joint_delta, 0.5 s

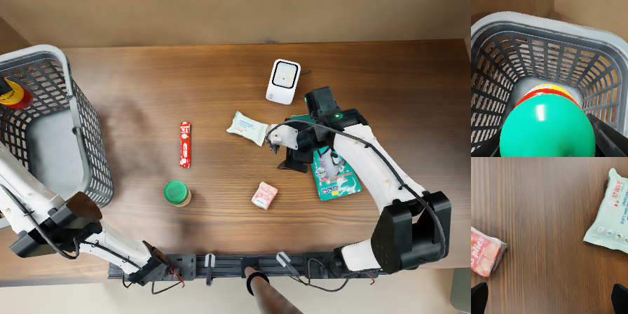R joints 14 95 68 -52 -27 -69, 305 -94 135, 6 48 -87, 100 -7 3, 93. L joints 38 112 142 -77 2 3, 369 537 390, 57 39 -73, 56 -83 -1, 46. Camera 37 37 912, 31 0 -95, -1 -100 0

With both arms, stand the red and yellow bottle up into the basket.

R497542539447557432501 L522583493505483469490
